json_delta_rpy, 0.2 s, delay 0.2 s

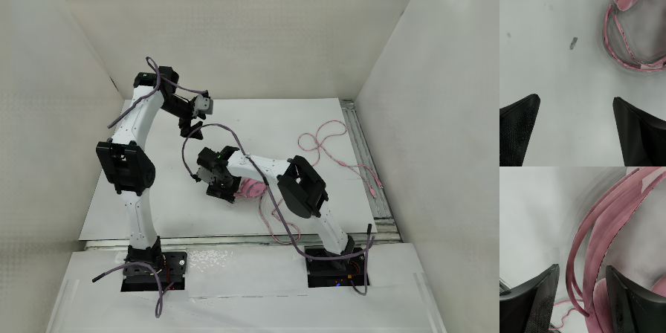R 239 50 37, 3 13 -99, 96 -28 -1, 50. L 434 153 206, 7 -68 -73, -99 5 -14, 79. Camera -121 -4 857, 51 -2 -86, -2 -100 0

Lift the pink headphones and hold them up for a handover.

{"right": {"position": {"x": 0.2, "y": 0.9, "z": 0.3}, "rotation": {"roll": 0.2, "pitch": -0.2, "yaw": 0.1}}, "left": {"grip": 0.94}}
